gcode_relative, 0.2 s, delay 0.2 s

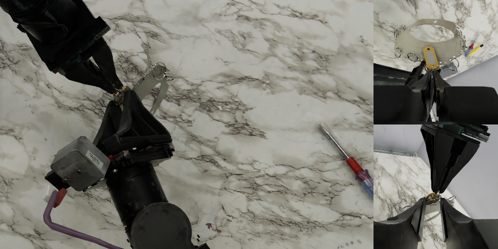R 347 168 187, 69 71 14, 50 -61 61, 23. L 368 191 205, 13 -32 -94, 80 -52 29, 2. Camera 134 -4 755, 36 14 -92, 37 -93 0

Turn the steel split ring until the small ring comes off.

T1 G91 G1 X0.1 Y-0.5 Z0.1 A-2.3 B-1.6 C1.7 S13.2
T2 G91 G1 X0.9 Y-1.0 Z1.1 A-0.3 B-0.2 C-0.1 S0.0
